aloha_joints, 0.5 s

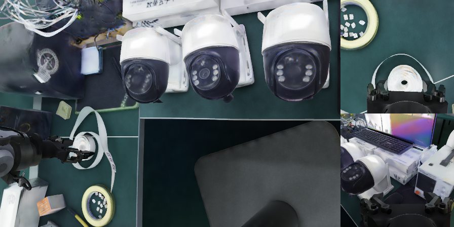R joints 83 -74 -87 116 3 -29 -78, 292 -448 190, 74 31 -60, 38 -92 -1, 89. L joints -42 -37 125 -95 95 -34 -5, 383 365 11, -1 0 -100, 67 75 0, 74. Camera 209 -290 693, 22 44 -87, -27 -83 -49
[-0.739, -0.646, 2.179, -1.659, 1.656, -0.599, -0.093, 0.83, 1.443, -1.298, -1.513, 2.021, 0.061, -0.498, -1.366, 1.00]

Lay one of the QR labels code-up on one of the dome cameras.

[-0.743, -0.645, 2.182, -1.660, 1.657, -0.599, -0.094, 0.96, 1.443, -1.298, -1.513, 2.021, 0.061, -0.498, -1.366, 1.00]
